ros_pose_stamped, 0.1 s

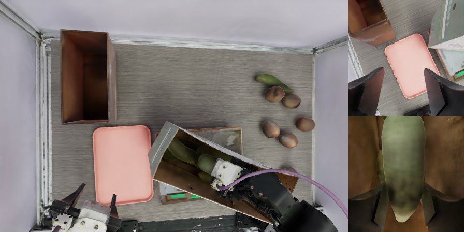R 286 -47 278, 24 39 -89, 89 -45 4, 47. L 283 290 381, 71 -29 -64, -38 -93 0, 65. Camera 455 204 852, -1 -17 -99, 0 -99 17
right_pose: {position: {x: 0.2865, y: -0.0474, z: 0.2783}, orientation: {x: -0.825, y: -0.515, z: -0.208, w: 0.103}}
right_gripper: {position: 0.0474}
left_pose: {position: {x: 0.2834, y: 0.2900, z: 0.3806}, orientation: {x: 0.888, y: -0.173, z: 0.419, w: 0.083}}
left_gripper: {position: 0.0651}

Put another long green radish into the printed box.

right_pose: {position: {x: 0.2790, y: -0.0419, z: 0.2566}, orientation: {x: -0.822, y: -0.532, z: -0.170, w: 0.112}}
right_gripper: {position: 0.0606}
left_pose: {position: {x: 0.2836, y: 0.2900, z: 0.3805}, orientation: {x: 0.888, y: -0.173, z: 0.418, w: 0.084}}
left_gripper: {position: 0.0650}
